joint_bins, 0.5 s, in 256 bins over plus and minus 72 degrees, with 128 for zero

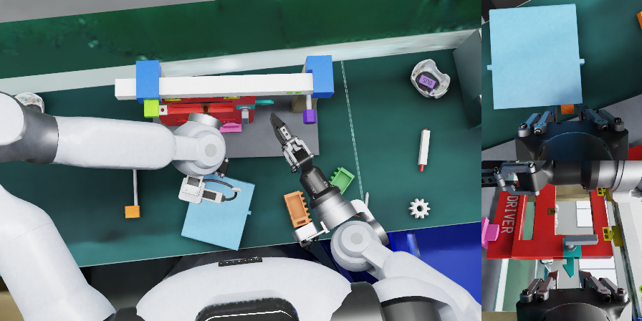R joints -91 41 -1 125 -64 -21 16, 377 -99 186, 90 43 0, 0 1 100, 32. L joints 145 66 -81 -114 25 -14 51, 317 46 37, 3 -1 -100, 37 93 0, 32. Camera 120 -3 1273, 17 -2 -99, -11 -99 0

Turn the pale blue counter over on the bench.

128 128 128 128 128 128 128 95 128 128 128 128 128 129 128 0
